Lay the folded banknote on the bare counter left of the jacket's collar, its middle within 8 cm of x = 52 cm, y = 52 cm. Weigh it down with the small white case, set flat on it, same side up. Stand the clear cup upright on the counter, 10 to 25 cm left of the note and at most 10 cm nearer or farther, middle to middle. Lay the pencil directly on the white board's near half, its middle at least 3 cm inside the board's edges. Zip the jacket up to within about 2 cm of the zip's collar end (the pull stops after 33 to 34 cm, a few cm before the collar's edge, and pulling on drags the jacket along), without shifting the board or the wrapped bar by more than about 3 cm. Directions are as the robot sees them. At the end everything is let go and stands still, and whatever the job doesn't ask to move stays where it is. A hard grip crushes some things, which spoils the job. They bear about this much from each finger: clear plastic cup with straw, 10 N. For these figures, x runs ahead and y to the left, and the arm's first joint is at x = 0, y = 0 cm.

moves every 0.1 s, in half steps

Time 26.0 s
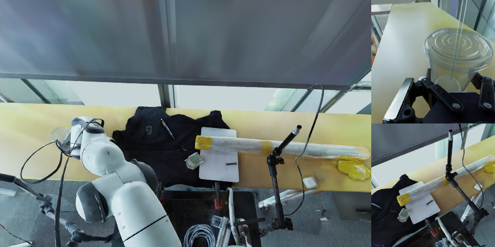C561 R338745364413539529531500595075e451649278

R501526514
R502524513
R503522511
R502520508
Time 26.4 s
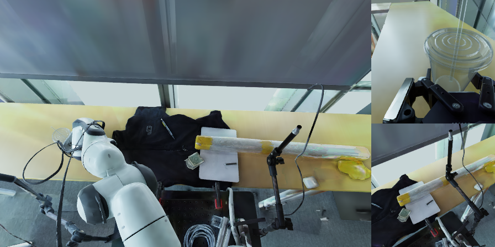C561 R339747365413539529532500595075e451652277

R502516508500502500513
R500516507500502500513
R501516505500502500511
R500512507
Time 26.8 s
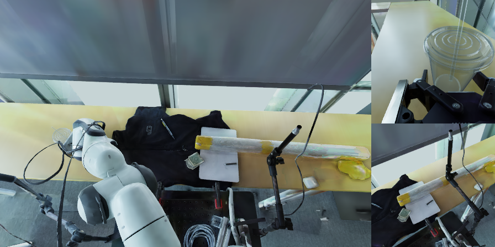C561 R339748365413539529532500595087e451653277

R500510507
R500508507
R500508507
R500506504e489508491
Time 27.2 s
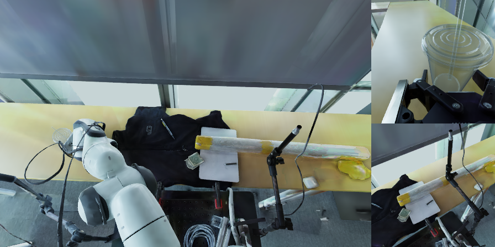C561 R339749365413540530532500595087e450654277

R499504502e491502492
hold
R497494501
R501494503
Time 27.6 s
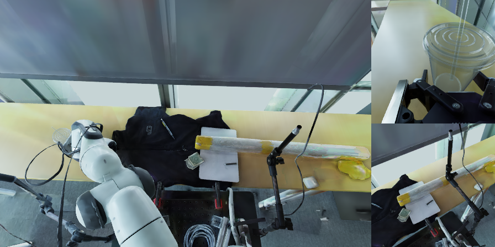C561 R338750365413540530532499595087e449655275

R504496505
R505498503
R504500500
hold
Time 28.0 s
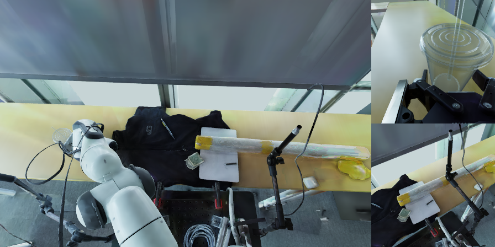C561 R339749366413539530533500594087e449655275

hold
hold
R525496489
R548492482
R575484472
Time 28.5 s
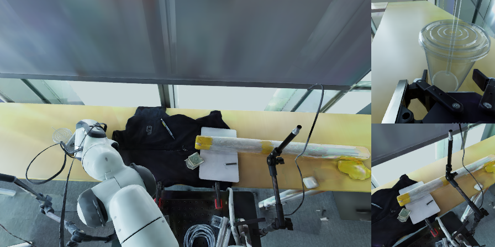C561 R342751366413539531534500594087e451653277

R590472465
R598462456
R597450451496494491500
R595440447496492484500
